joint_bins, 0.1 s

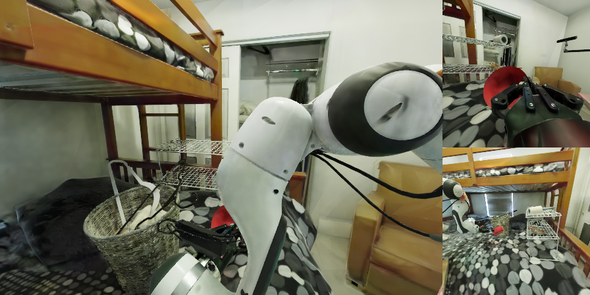R joints 42 50 14 -102 -75 63 -27, 473 211 202, 43 -89 13, -90 -42 6, 7. Camera 67 517 556, 85 -49 -20, -51 -86 0

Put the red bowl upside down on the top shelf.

130 127 123 123 120 125 119 0
